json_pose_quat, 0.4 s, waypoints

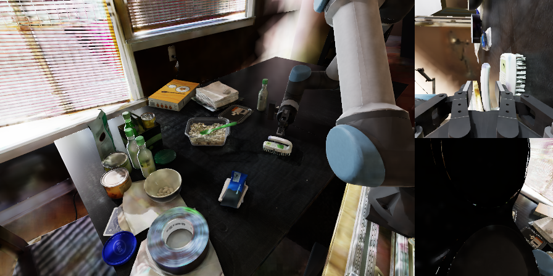R 366 -170 65, -17 97 -17, 3 -17 -99, 34. Camera 191 499 542, 50 -63 -60, -80 -60 -4
{"arm": {"position": [0.366, -0.170, 0.065], "rotation": [0.642, -0.762, -0.065, 0.056], "gripper": 0.034}}

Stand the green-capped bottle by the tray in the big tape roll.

{"arm": {"position": [0.373, -0.206, 0.078], "rotation": [0.642, -0.762, -0.066, 0.056]}}
